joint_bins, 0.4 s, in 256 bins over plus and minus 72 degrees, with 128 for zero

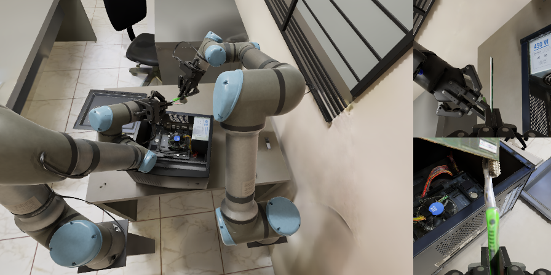R joints 91 -53 77 -91 -58 -135, 614 -20 214, -34 54 -77, 79 61 8, 14. L joints 54 -74 137 -213 -103 -292, 504 36 299, 54 -69 -48, -65 2 -76, 3. Camera -59 -13 980, 48 -12 -87, -13 -99 6

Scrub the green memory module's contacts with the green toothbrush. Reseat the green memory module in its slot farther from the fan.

125 124 133 131 129 124 0 128 128 128 128 128 128 1
